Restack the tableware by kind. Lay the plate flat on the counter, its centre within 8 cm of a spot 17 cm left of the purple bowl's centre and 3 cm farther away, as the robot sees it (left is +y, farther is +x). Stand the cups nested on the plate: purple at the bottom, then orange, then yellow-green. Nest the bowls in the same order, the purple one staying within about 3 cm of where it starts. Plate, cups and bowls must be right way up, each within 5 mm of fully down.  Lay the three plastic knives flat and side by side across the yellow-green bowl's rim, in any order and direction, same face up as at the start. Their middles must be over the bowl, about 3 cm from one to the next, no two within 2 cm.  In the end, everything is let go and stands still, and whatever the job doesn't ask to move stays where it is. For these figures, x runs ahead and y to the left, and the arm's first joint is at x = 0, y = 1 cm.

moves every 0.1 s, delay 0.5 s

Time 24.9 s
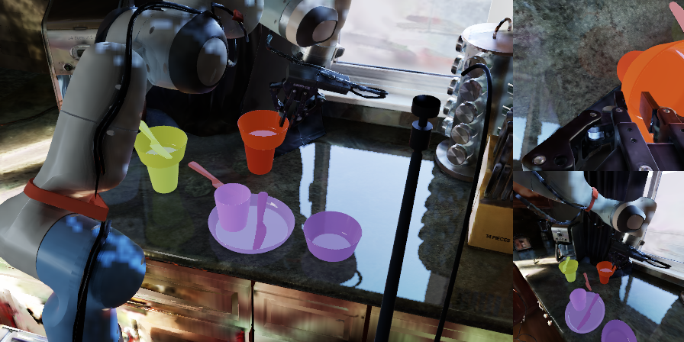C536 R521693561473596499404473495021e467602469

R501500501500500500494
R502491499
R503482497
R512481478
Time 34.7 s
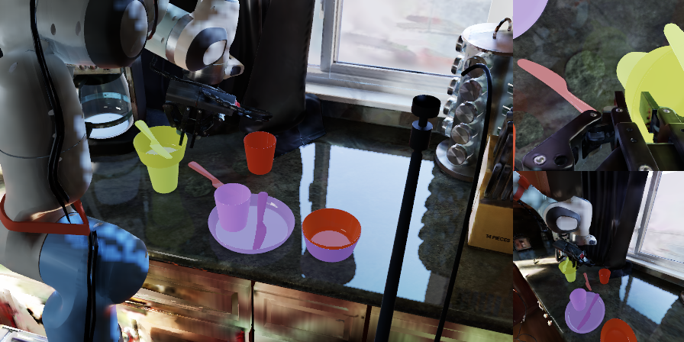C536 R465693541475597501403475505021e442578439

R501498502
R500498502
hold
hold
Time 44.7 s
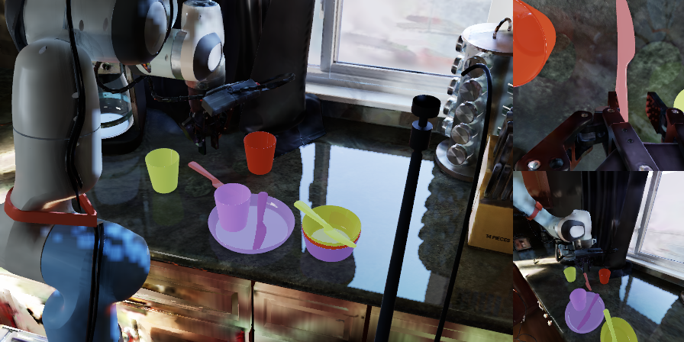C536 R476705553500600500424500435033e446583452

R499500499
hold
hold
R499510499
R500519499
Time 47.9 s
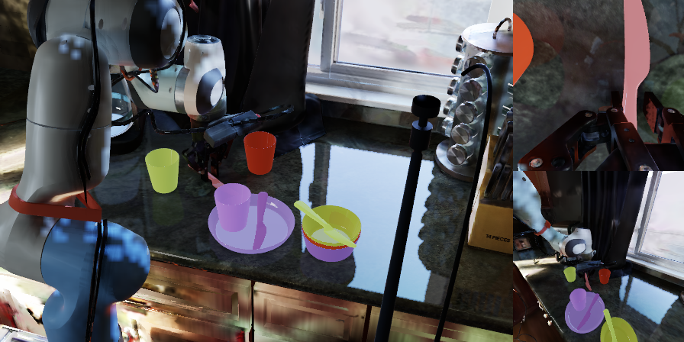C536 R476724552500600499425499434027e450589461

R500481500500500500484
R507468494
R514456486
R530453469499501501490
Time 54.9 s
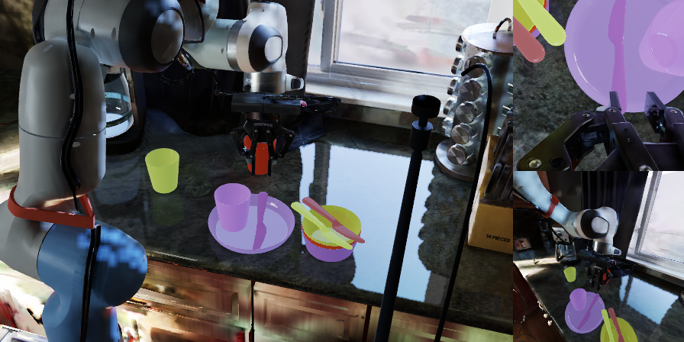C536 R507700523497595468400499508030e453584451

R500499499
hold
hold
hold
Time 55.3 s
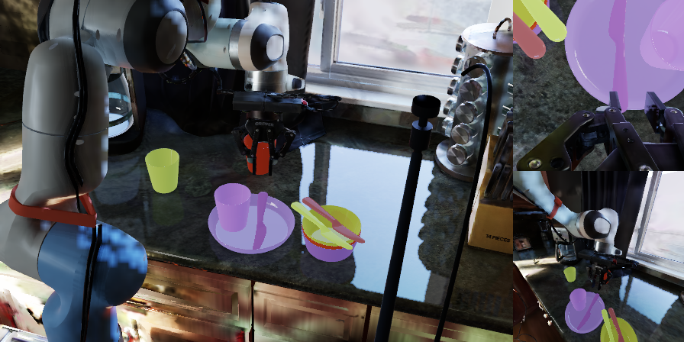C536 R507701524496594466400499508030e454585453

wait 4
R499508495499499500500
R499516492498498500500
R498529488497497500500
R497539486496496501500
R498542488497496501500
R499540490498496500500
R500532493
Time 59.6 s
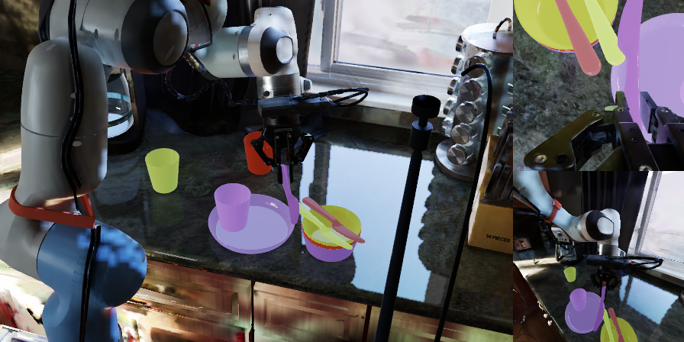C536 R519700516508592462402500481018e455585451

R501497497501493500490
R497496500501497500490
R496496500
R497497500
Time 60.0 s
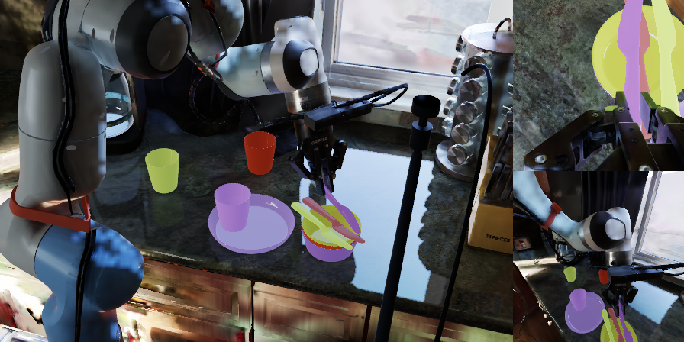C536 R541699504521591465415500447018e457583446

R496497499
R497497499
R497498500
R498499500
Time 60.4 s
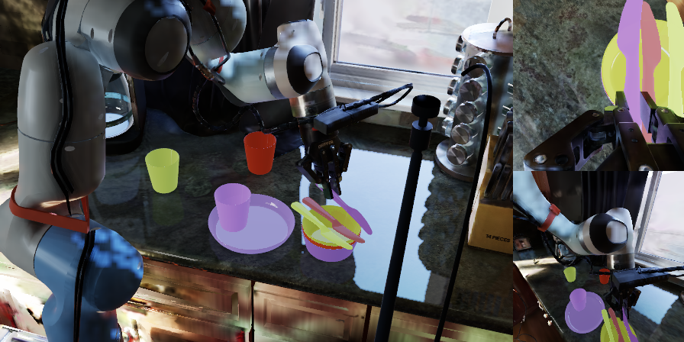C536 R543699503523591466419499441018e457583445

hold
hold
hold
hold
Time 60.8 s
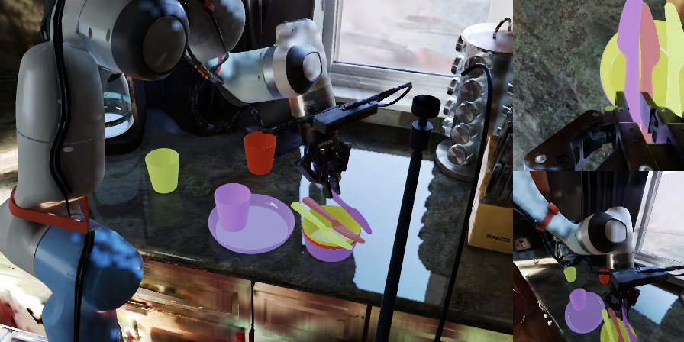C536 R542699503524591467420499440018e456582445

hold
R502504502
R504508504500499500490
R504513504
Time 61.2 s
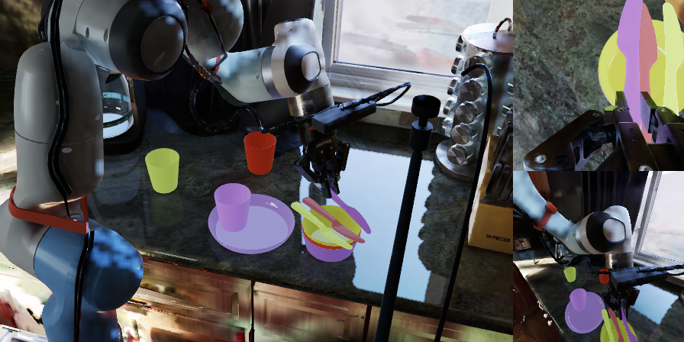C536 R542699503524592468420500440018e456582444

R503517503
R503518502
R503518501
R504513501
R504509501
R504505501
R505504501
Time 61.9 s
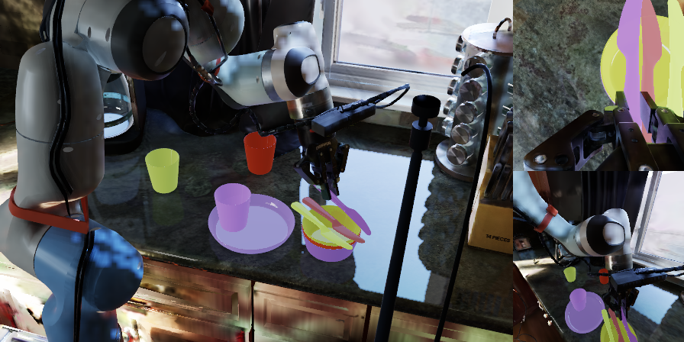C536 R542700503524592468421500439018e456582445

R505503501
R505503501
R504502501500502499514
R504501501500502499506
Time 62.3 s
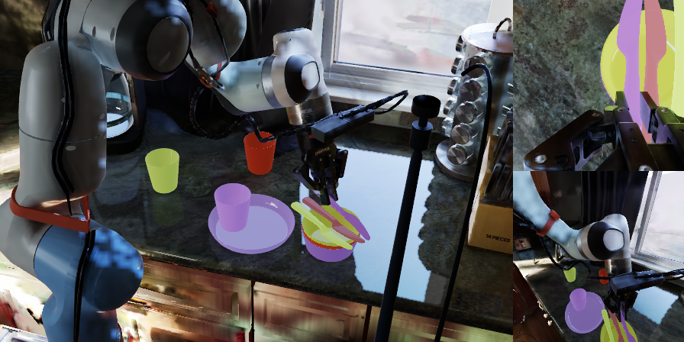C536 R542704503524592468421499438018e457583446

R503500502500501500506
R503499502
R501490502501501500500
R499482503
R486479518504508501510
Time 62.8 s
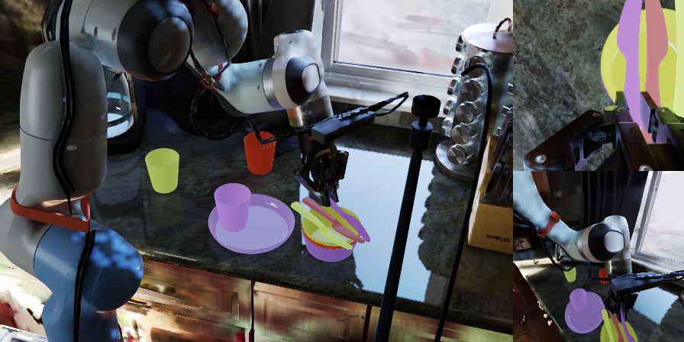C536 R542705503524592468421499439022e458583446

R473478531507516503510
R458481547510523504518
R450485558511526505511
R447490563512528505519
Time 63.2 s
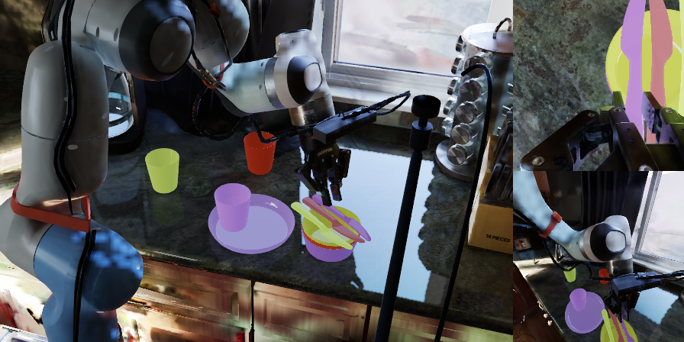C536 R543704504524592468420500439024e458584447

R448494565512529506511
R450497565512530506521
R452497565512530506511
R453497564512530506521
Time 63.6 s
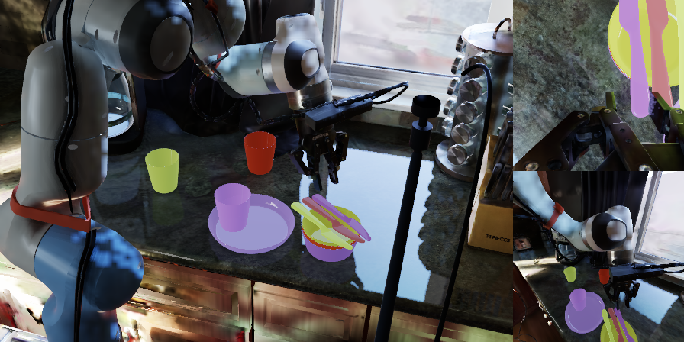C536 R541700511521594472414505450037e457584447

R453496563512529506512
R458496557511525506517
R463497551510522505508
R472498539507517504509
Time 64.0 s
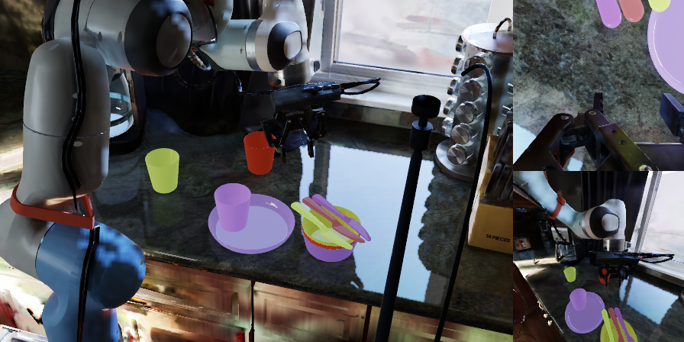C536 R525697533511598483402507481062e456585452

R478498529506513503500
R485499518504508503500
R489499511502504503500
R491499506501502502500
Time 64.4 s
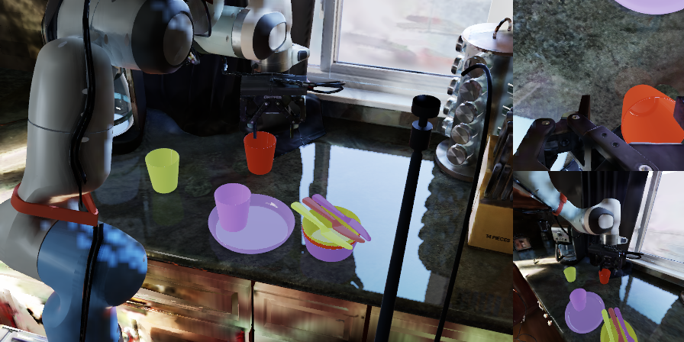C536 R513696551503600494401504510083e455588457

R492499504
R492499504
R492499503
R492499503
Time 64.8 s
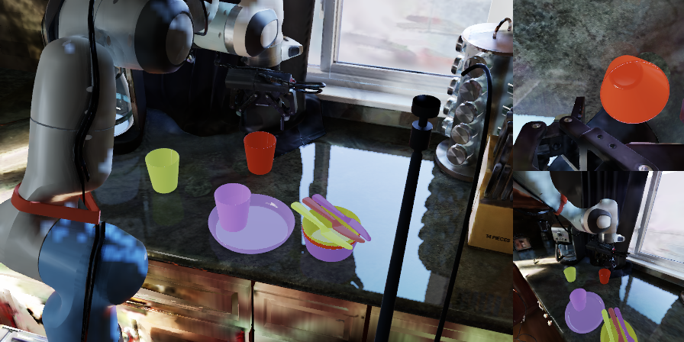C536 R508695559502600499403502523088e455589459

R494499502
R497499500
hold
hold
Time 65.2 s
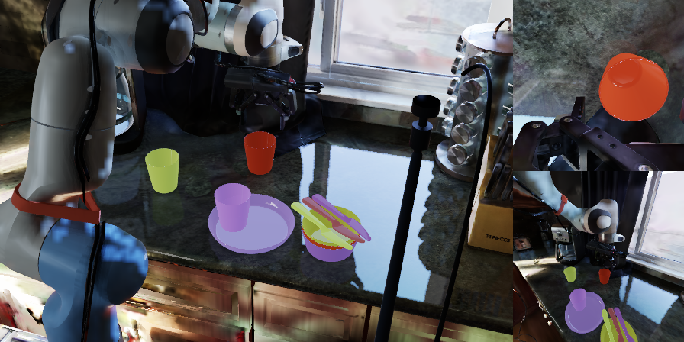C536 R508695560501600499403501524088e455589459

hold
hold
hold
hold
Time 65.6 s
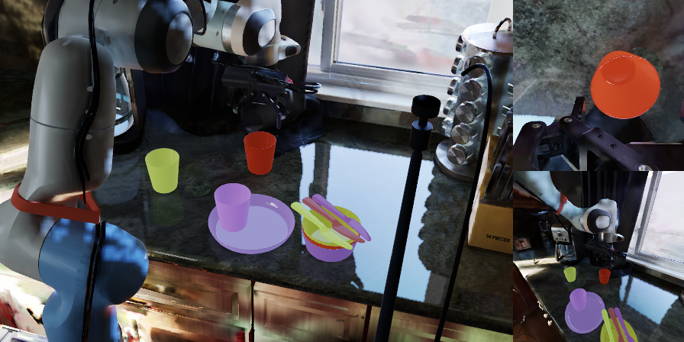C536 R506695561500600500403500524088e455589459

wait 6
R500507500
R500515500
R500525500
R500533500
R501533501
R501529501
R501523501
R500519501
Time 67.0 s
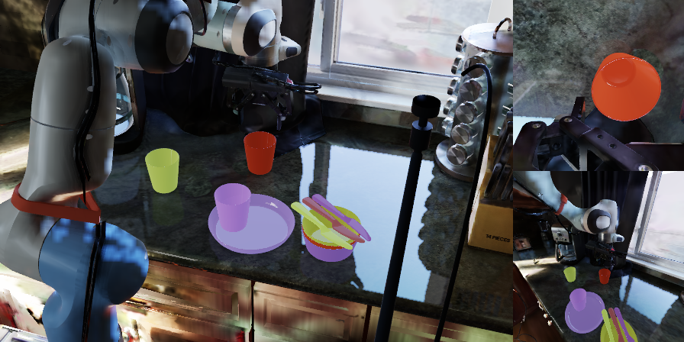C536 R506696560500600499403500524088e455590460

R500513501
R500509501
R500506501
R500505501
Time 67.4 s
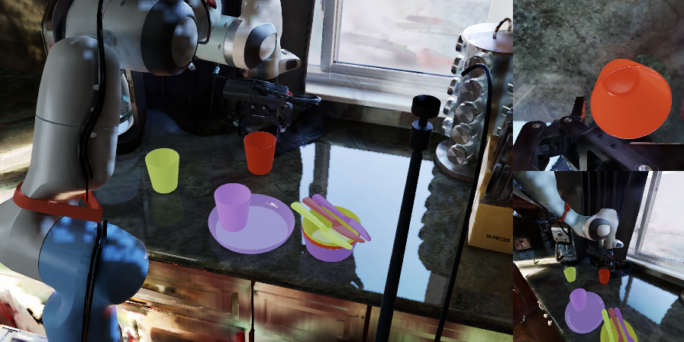C536 R506703560499600498403500524088e456592462

R500505501
R500505500
R499503499
hold
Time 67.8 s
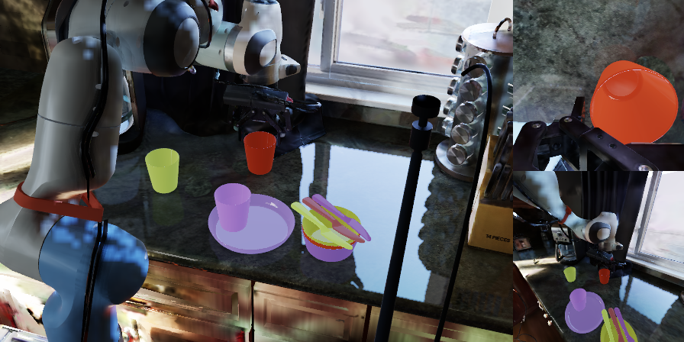C536 R506707560499600497403500524088e456593464

hold
hold
R500498500
R500498499
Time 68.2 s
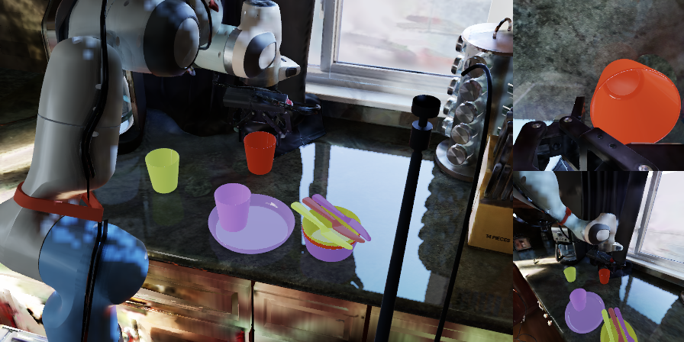C536 R506708560500600499403500524088e456593464

R500498499
R500498500
hold
hold
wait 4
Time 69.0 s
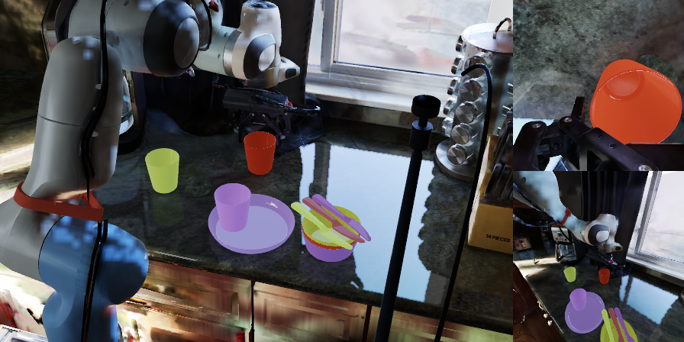C536 R506708560500600500403500524088e456593463

R499500499500499501460
R499500499500500501460
R500500499500500501460
R500500499499500500460
R498491496499500500460
R497482493499500500460
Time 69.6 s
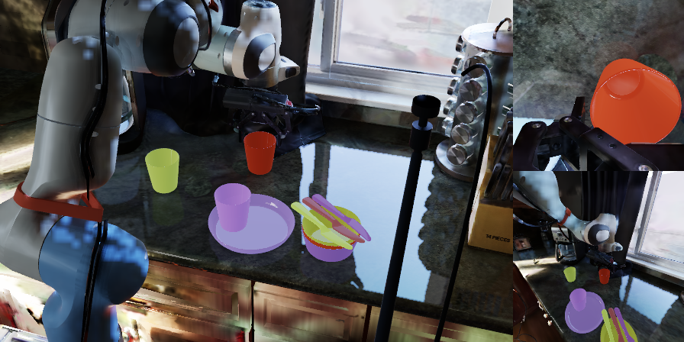C536 R506708560500600500403500524086e456592463

R493470475
R488460459
R484454442
R481450432
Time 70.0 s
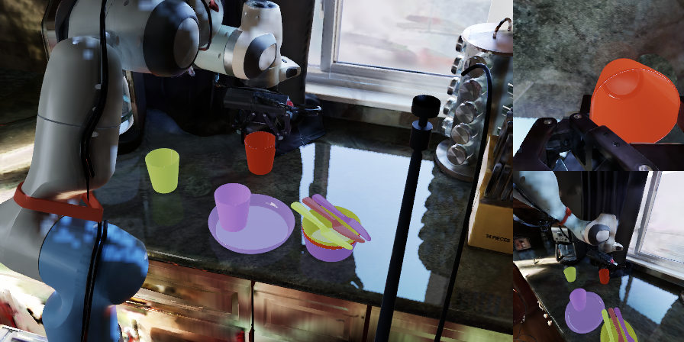C536 R506708560500600500403500524077e456592463

R479449426
R478451423
R478458420
R478465417
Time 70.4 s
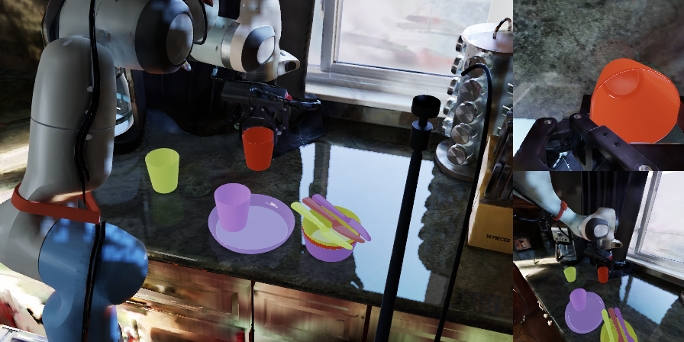C536 R505701555499600500403499524077e454588457

R481477421
R483485426
R488503444
R493518461
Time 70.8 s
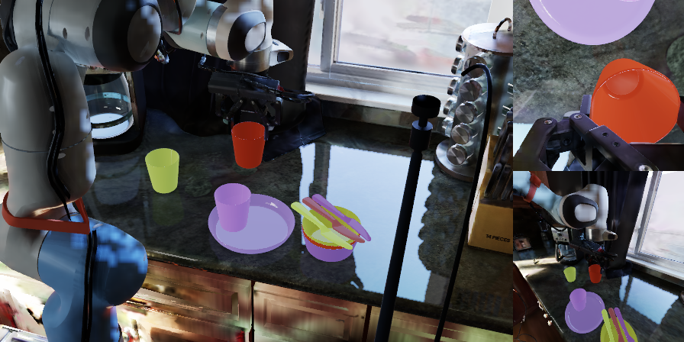C536 R500688539498600499403498524077e447579441

R498531479
R504538492
R507541499
R510541502
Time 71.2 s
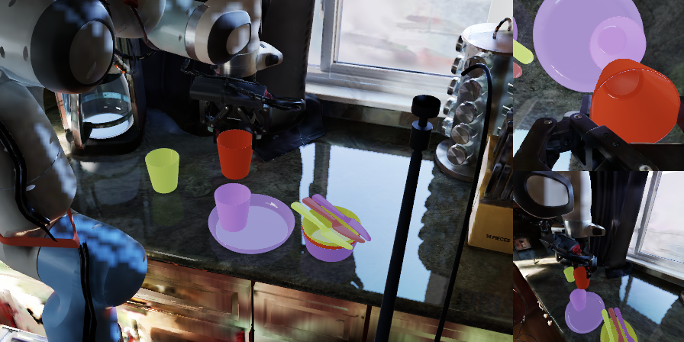C536 R492679515498600499403498524077e436574419

R511536504
R511531505
R511524505
R510519505
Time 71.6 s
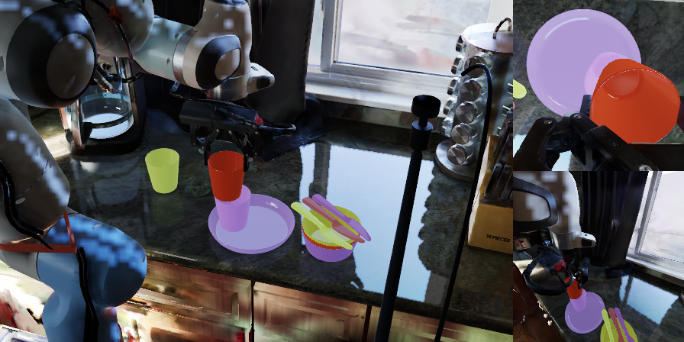C536 R489687507498600499403498524077e433574413

R510512505
R510507506
R510503506
R510501506
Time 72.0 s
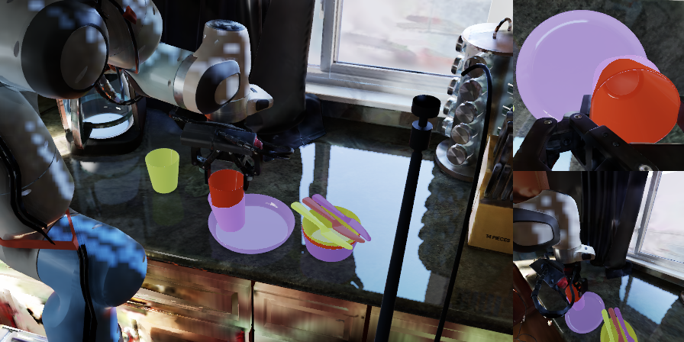C536 R489697506498600499403498524077e435574417

R510501505
R510501505
R508501505
R506501504
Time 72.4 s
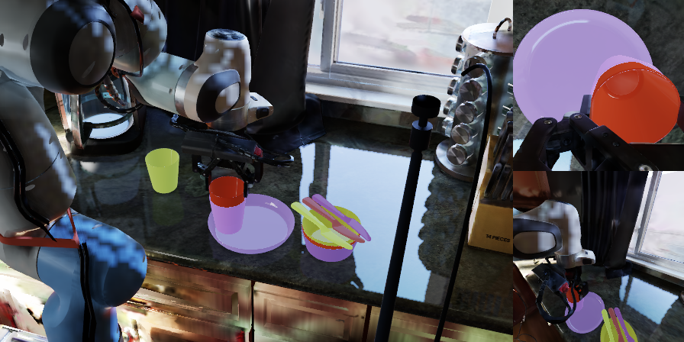C536 R489701506498600499403498524077e437574420

R503500504
R501499504
R500499504
R499499503
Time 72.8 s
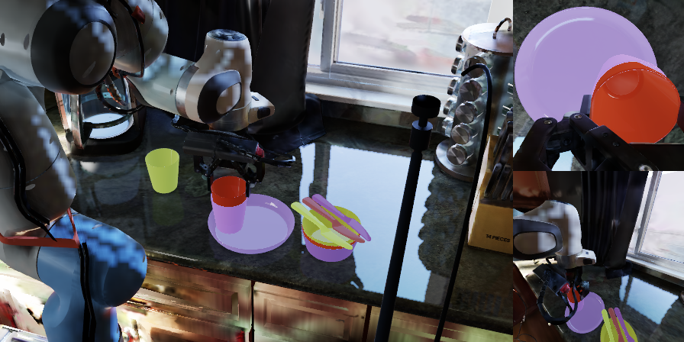C536 R490702507499600499403499524077e437574420

hold
hold
hold
hold
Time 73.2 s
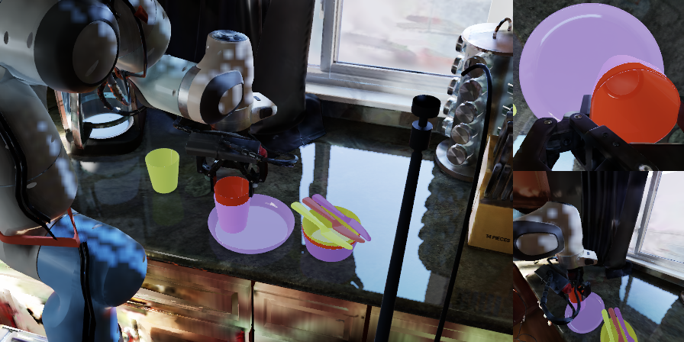C536 R491702507500600499403500524077e438574421

hold
hold
hold
hold
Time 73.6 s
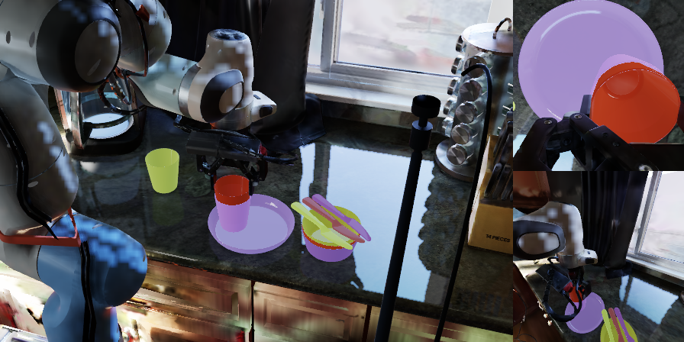C536 R491702508500600500403500524077e438574422

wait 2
R499499499500500500514
R499499499500500500511
R499499499500500500511
R500499499500500500505
R500490499
R500481499
R486476511500499500500
R473474522501497500500
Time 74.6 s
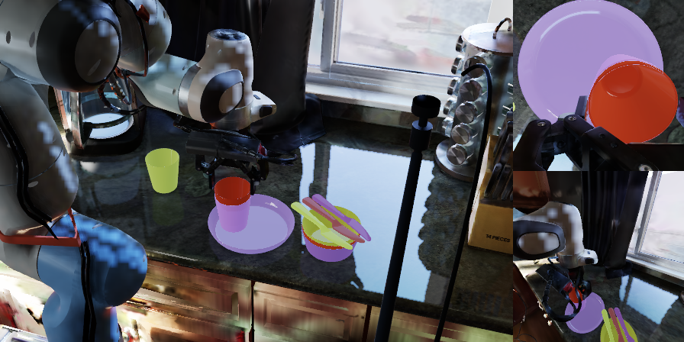C536 R491702508500600499403500524086e438574421

R456482535501496500500
R445490544501495500500
R439497548500494501500
R438502551500494501500
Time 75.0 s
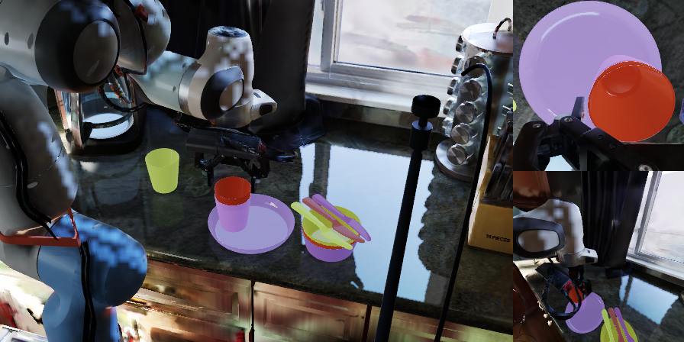C536 R491700508499600499403500524088e438574421

R441505551500495502500
R443506552499496502500
R451506547499496503500
R457506543499497503500
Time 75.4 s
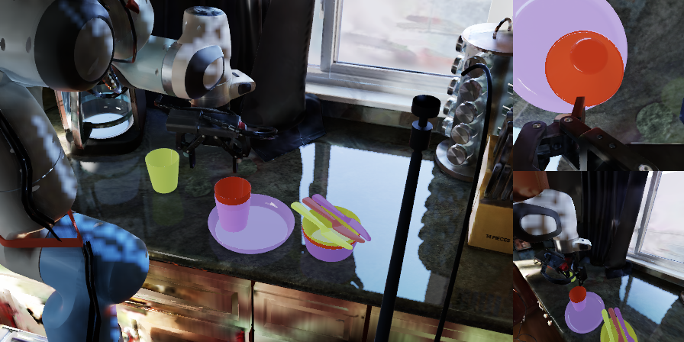C536 R479694518501600500402501519088e436574420

R469506533499498503500
R477505525
R486504516
R492503510
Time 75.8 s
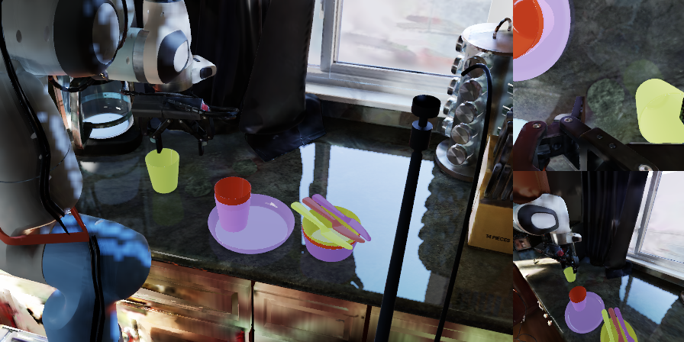C536 R461693531502600500401502513088e435575426

R495503506
R496502504
R496502503
R498502502
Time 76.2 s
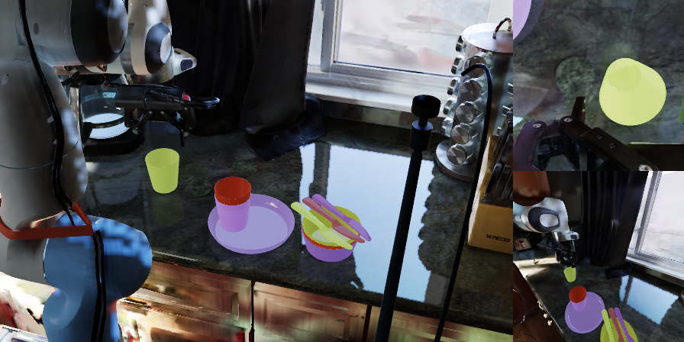C536 R452694540501600500401501510088e436576434

hold
hold
hold
hold
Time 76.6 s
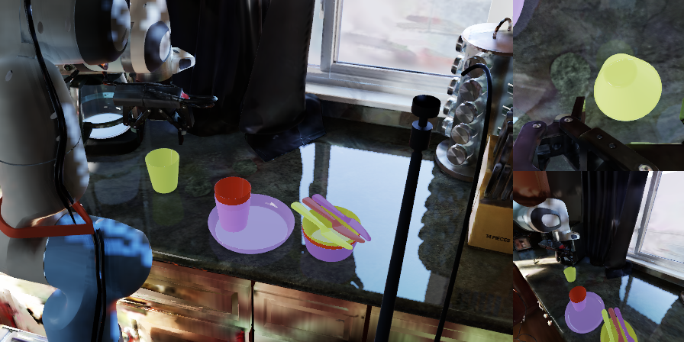C536 R451695542501600499401501510088e436576435

hold
hold
hold
R500507500
